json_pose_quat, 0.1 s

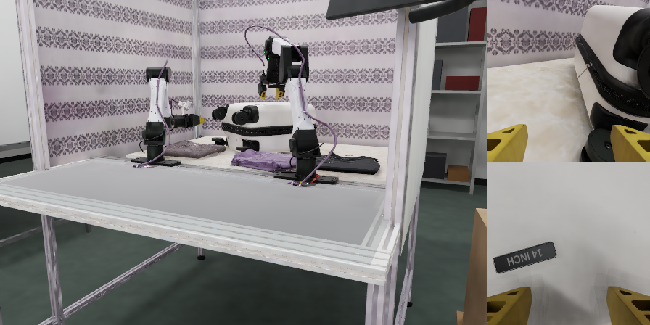R 399 -11 244, 39 27 -88, 58 -81 1, 50. L 439 374 120, 72 -70 -5, -68 -71 21, 56. Camera -1213 -687 312, 88 44 -20, 45 -89 0
{"right": {"position": [0.399, -0.011, 0.244], "rotation": [0.072, -0.923, -0.296, -0.234], "gripper": 0.050}, "left": {"position": [0.439, 0.374, 0.120], "rotation": [0.326, 0.695, -0.200, 0.609], "gripper": 0.056}}

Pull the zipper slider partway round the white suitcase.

{"left": {"position": [0.450, 0.376, 0.103], "rotation": [0.303, 0.661, -0.294, 0.620]}}
